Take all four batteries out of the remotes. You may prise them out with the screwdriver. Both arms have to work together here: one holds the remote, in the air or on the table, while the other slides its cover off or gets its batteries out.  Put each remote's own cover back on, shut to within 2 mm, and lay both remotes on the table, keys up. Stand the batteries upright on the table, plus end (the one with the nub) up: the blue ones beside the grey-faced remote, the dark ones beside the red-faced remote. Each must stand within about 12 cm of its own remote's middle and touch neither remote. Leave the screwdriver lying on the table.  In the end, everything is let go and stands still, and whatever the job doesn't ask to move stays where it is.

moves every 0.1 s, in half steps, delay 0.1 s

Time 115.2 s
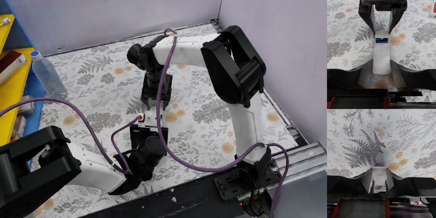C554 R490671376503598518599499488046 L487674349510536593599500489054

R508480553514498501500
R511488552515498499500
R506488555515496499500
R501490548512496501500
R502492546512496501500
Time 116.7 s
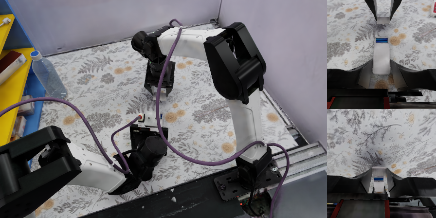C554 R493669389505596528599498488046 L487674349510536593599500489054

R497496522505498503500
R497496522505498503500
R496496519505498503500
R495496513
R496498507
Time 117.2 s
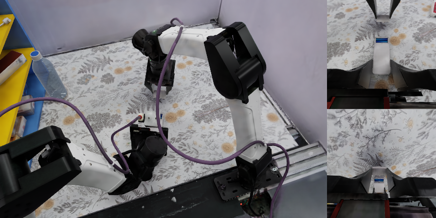C554 R493668391504595530599500488046 L487674349510536593599500489054

hold
hold
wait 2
R500512498
R500524498
R500524498
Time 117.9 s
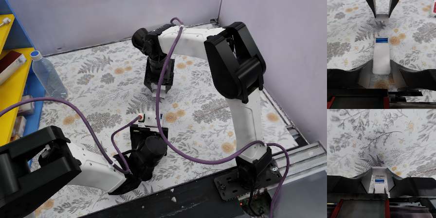C554 R492668392503595532599501489046 L487674349510536593599500489054

R503532495
R509536490
R511538488
R511534486495500495500
R511532486495500495500
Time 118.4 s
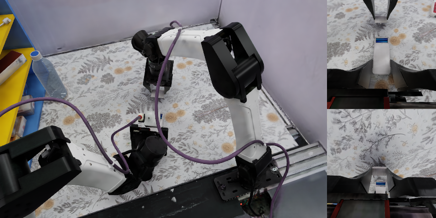C554 R491671393502595533599502489046 L487674349510536593599500489054

R511532486
R511534486
R512538484495500497500
R512534484495500497500
R512526484495500497500
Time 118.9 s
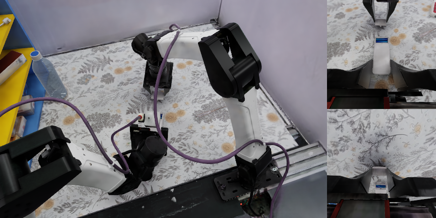C554 R491675393502595533599502489046 L487674349510536593599500489054

R512520484
R512518484
R512518484495500497500
R514518483495500495500
R512516484495500497500
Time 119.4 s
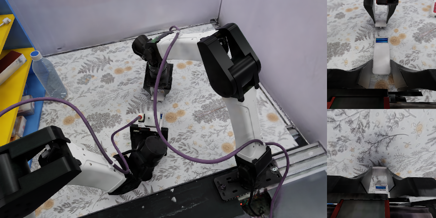C554 R492676392503595532599501489046 L487674349510536593599500489054

R507508489
R501502496
hold
hold
R500500498500500500521
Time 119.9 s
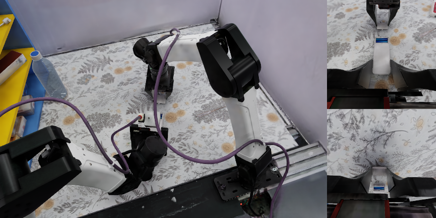C554 R493677392504595531599500489046 L487674349510536593599500489054

R500500498500500500521
R500500498500500500518
hold
hold
hold
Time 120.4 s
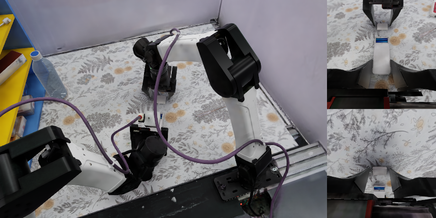C554 R493677392503595531599500489066 L487674349510536593599500489054

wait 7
R500492498
R501484496
R500470498
R500456498
R505434497
R509414498
R508412502502484500500
R504416509504468501500
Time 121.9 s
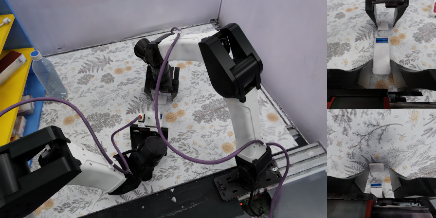C554 R496673388507596527599495490066 L487674349510536593599500489054

R506434508500454498494
R512452503497448495494
R513460499495444495488
R515462497495442497488
R518462494493440496488
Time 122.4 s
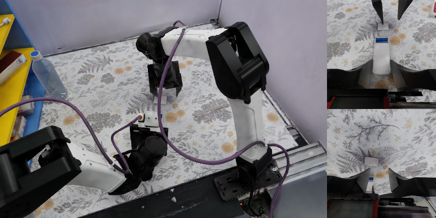C554 R500669387507597525598489517053 L487674349510536593599500489054

R523466491493440496488
R526474485491440494488
R526480483489440493488
R524480483489440493490
R524480485491440494494
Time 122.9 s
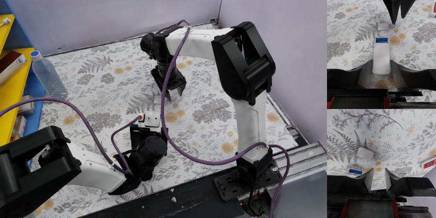C554 R506669384507598520586484549034 L487674349510536593599500489054

R526478485491440494500
R526478485491440494500
R524478487491440496500
R524480487489440495500
R525482487489440493500
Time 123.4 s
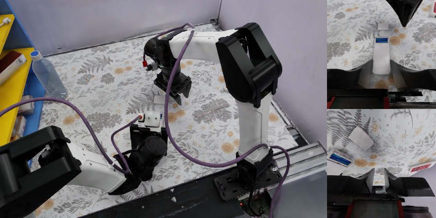C554 R513669380509598515563482576031 L487674349510536593599500489054

R525482487489440493500
R525482487489442493500
R526482485489442493500
R525482487489442493500
R525484487489440493500
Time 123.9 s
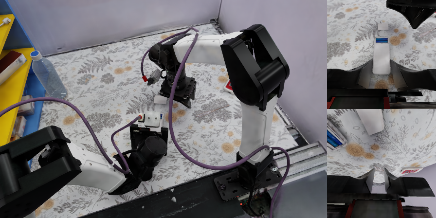C554 R520669377513599511534485593031 L487674349510536593599500489054

R525484487489440493500
R525484487490440491500
R527484488490440491500
R527484490492440490500
R527486490492444490500
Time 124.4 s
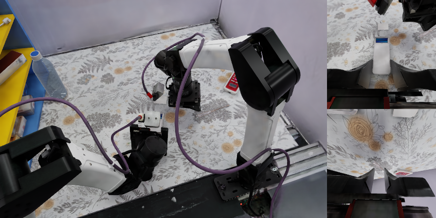C554 R526669373516598508500492600031 L487674349510536593599500489054

R522486493494448492500
R515484497495456493500
R506484501497468497500
R503484503498472498500
R506486499497472497500
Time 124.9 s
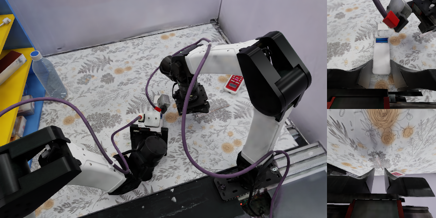C554 R530669371519598508477497597031 L487674349510536593599500489054

R509488496497470495500
R511486496497470495500
R504486499498476498500
R500486502500482500500
R495486505500490500500
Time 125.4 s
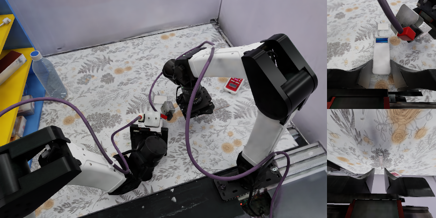C554 R533669370522597508464501593031 L487674349510536593599500489054

R493488505502494502500
R493488505
R493488505
R493488505
R493490505
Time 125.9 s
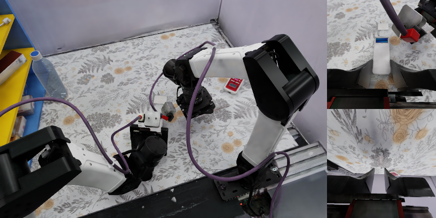C554 R533669370521597508462500593031 L487674349510536593599500489054

R493492503
R493494503
R493494505
R493494505
R493496505
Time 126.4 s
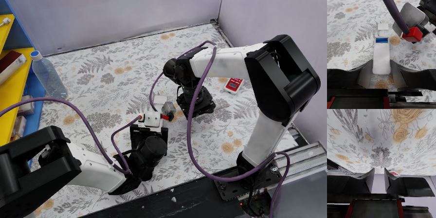C554 R533668370521597508462500592031 L487674349510536593599500489054

R496498501
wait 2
R496516499500498500500
R492530498
R493540496498496500500
R495538497
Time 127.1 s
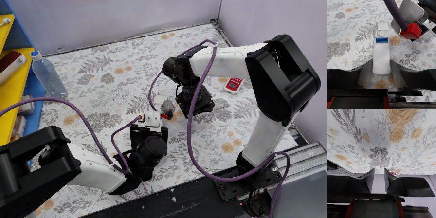C554 R531668371520597511461498592031 L487674349510536593599500489054

R502546492
R507548489495498497500
R507550489495498497500
R509550488495498497500
R506548491495498497500
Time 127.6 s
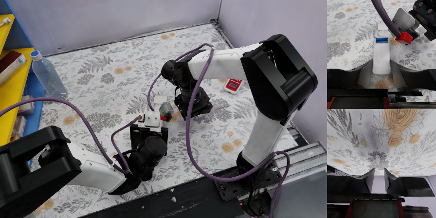C554 R531672371519598511461497592031 L487674349510536593599500489054

R506548491495498497500
R506544491495500497500
R507538489495500497500
R507532487495500497500
R509530486495500497500
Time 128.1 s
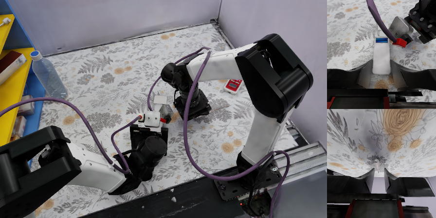C554 R530674372519598512460497592031 L487674349510536593599500489054

R509528486493500494500
R510528484493500494500
R509524488495500497500
R506514491
R502506498
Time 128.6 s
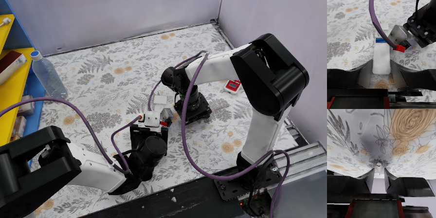C554 R532678370521597509460500592031 L487674349510536593599500489054

hold
hold
hold
hold
hold
R498498500498500500469
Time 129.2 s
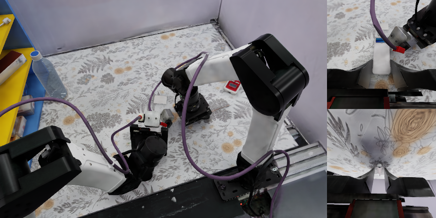C554 R531678370520597509460499592031 L487674349510536593599500489054

R500498500498500500469
R500498500498500500480
R500498500500500498489
R500498500500500498489
R500498500500500498489
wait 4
R502476500
R502454500
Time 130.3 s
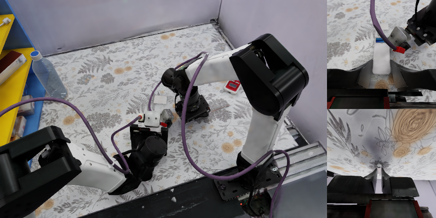C554 R532678369521597508460501592012 L487674349510536593599500489054

R500434502
R497420505
R499412504
R502412500
R483424494499508514490
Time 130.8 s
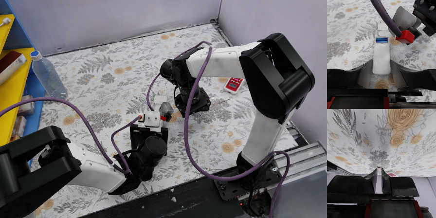C554 R531667371521597508460501592012 L487674349510536593599500489054

R461434491494514527490
R441444489491522539490
R427446485487526546490
R424448485486528550490
R422448484486530552490
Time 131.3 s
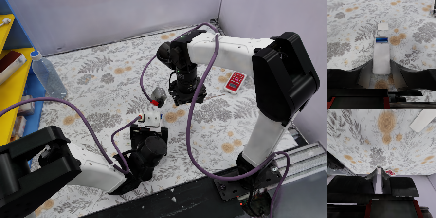C554 R521657371505600503468499595012 L487674349510536593599500489054

R422450484486532554490
R423450487484532554490
R420446490485532556490
R417440493485532556490
R413440495487532557490
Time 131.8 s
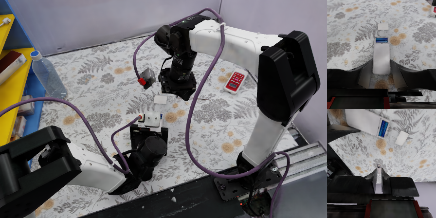C554 R509650368479598495484502599012 L487674349510536593599500489054

R410436498489532559490
R418438502490532561490
R423434505494530564490
R436438510499522567490
R449448507502514570490
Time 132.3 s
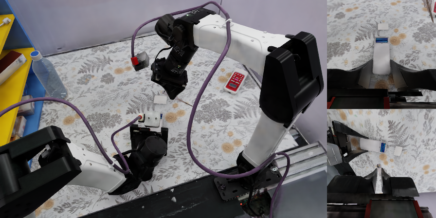C554 R498643367451587494501508600012 L487674349510536593599500489054

R462462504505506569490
R464466506509502570490
R463460510512498573490
R464456512514498573490
R466454513516496573490
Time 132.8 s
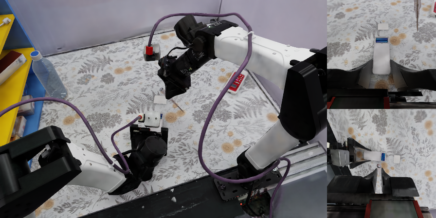C554 R497643366428570496503509600012 L487674349510536593599500489054

R468452513517496571490
R471452512517494568490
R475448513518494564490
R477448511518492557490
R480446508519492553490
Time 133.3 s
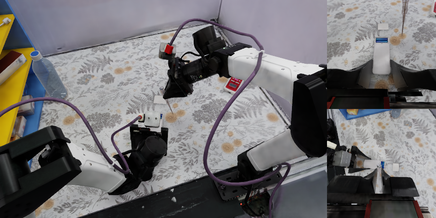C554 R495642367411546499503508600012 L487674349510536593599500489054

R484448507519492550490
R487452503518494547490
R491466504518494537490
R491482502516494528490
R493492503516494520490
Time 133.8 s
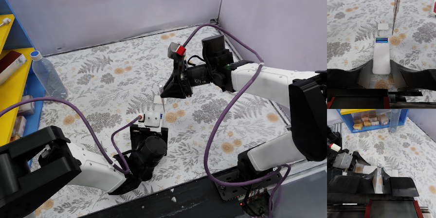C554 R493641367404528500502505600012 L487674349510536593599500489054

R497502503513494515490
R500508502511496513490
R500500502510496510490
R500498500510496510490
R500498502510496510490
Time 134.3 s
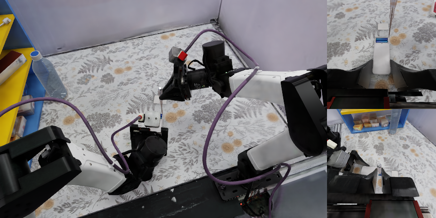C554 R492644367404526500501503600012 L487674349510536593599500489054

R502504500508496510490
R503508497506496508490
R503504497508496508490
R502496498508496508490
R502492498508496508490
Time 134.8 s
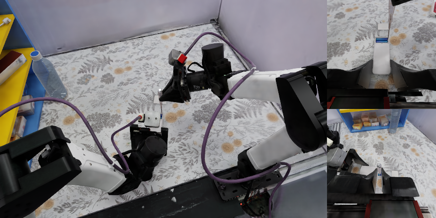C554 R492647368403526500501503600012 L487674349510536593599500489054

R502490498508496508490
R502490498508496508490
R502490498508496508490
R502490498508496508490
R500490500507498506490
